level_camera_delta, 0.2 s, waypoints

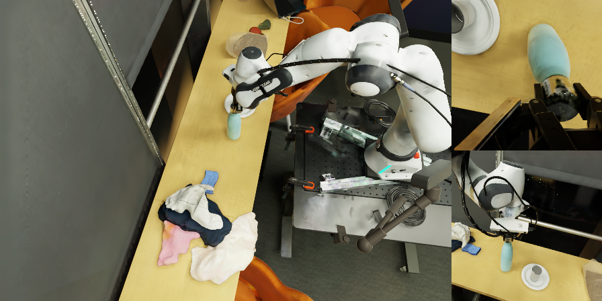R 25 1144 780, -16 99 1, 4 1 -100, 37. Camera 1394, -1 89 45, 100 1 0

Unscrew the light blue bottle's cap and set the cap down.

R509502493499459498463
